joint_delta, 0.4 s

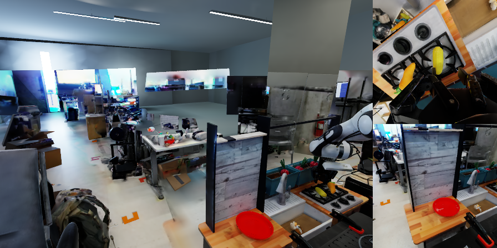R joints -35 70 -5 -66 8 142 -12, 607 -467 228, 10 -5 -99, 51 86 1, 53. Camera 12 705 841, 89 -38 -23, -39 -92 0

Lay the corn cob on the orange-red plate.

R486501508497482499477499
